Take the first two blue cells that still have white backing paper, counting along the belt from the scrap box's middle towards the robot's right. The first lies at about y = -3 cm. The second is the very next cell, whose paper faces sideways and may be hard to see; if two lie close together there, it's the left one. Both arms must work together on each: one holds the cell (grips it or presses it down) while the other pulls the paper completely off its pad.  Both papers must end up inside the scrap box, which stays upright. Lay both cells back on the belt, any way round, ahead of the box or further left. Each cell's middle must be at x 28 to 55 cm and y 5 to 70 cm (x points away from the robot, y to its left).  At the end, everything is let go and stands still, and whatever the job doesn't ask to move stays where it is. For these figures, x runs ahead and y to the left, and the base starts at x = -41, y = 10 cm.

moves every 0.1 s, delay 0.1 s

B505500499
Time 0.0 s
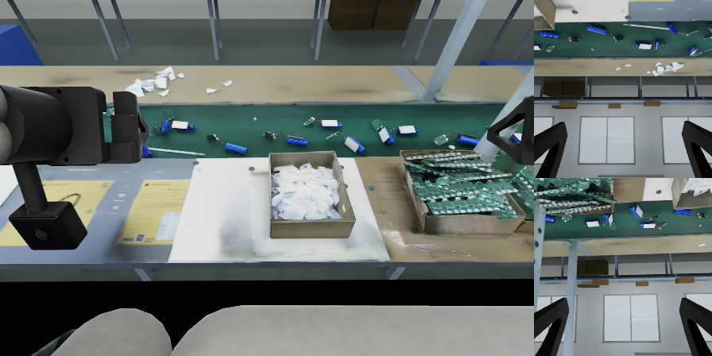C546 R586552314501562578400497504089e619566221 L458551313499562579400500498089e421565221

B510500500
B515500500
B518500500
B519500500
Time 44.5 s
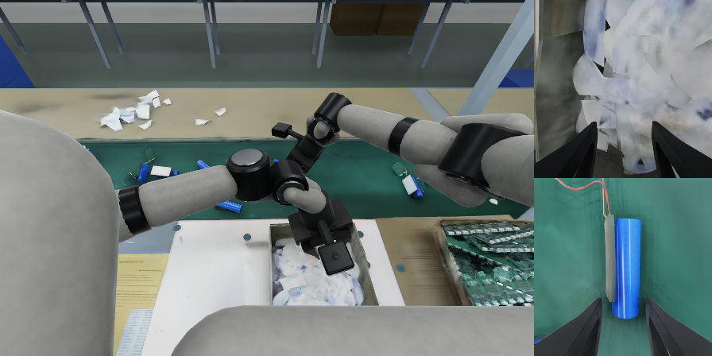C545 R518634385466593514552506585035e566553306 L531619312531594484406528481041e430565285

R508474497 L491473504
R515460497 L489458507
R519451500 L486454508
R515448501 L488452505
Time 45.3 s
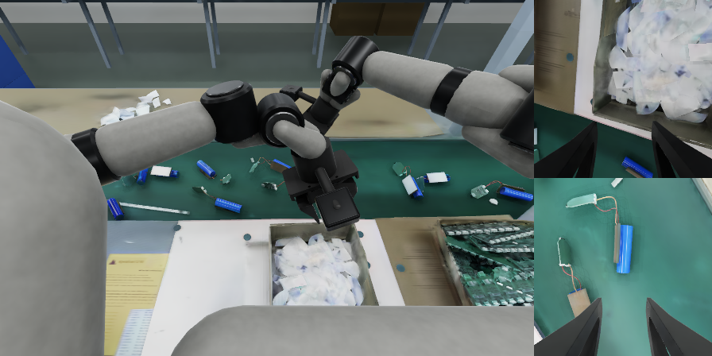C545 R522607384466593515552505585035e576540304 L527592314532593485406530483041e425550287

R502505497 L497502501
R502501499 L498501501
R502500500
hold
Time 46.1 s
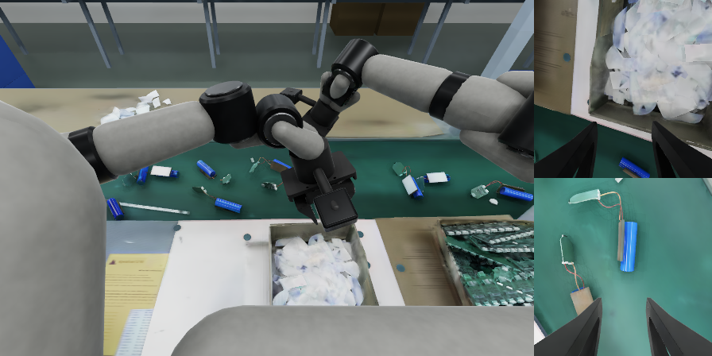C545 R522608382466593513552507585035e576541304 L526593314532594484406529483041e425549287

hold
hold
hold
hold
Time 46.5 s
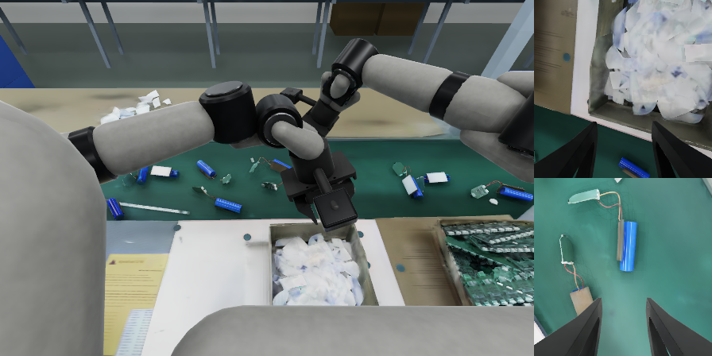C545 R522608383466593513552507585035e576541304 L526593314532594484406529483041e425549287

hold
hold
hold
hold
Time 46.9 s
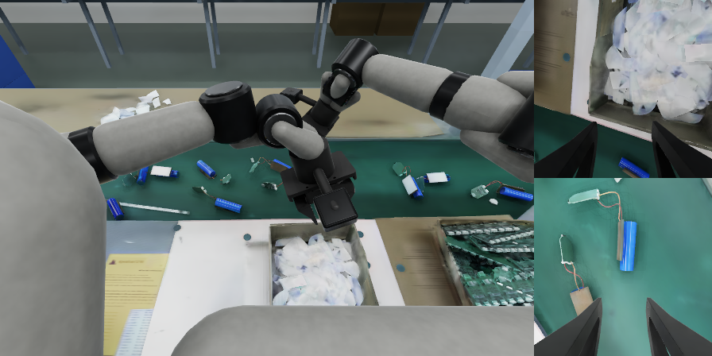C545 R522608383466593513552507585035e576541304 L526593314532594484406529483041e425549287

hold
hold
hold
hold
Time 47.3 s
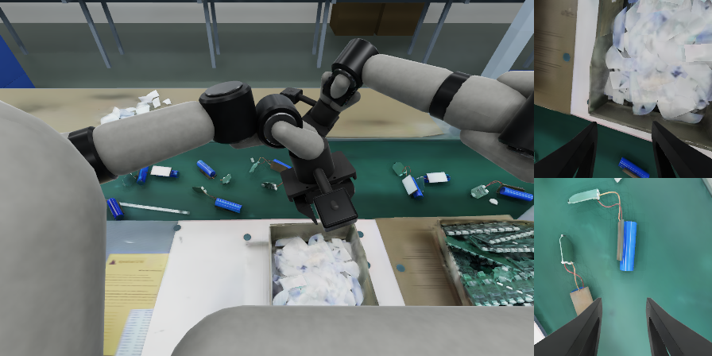C545 R522608383466593513552507585035e576541304 L526593314532594484406529483041e425549287

done
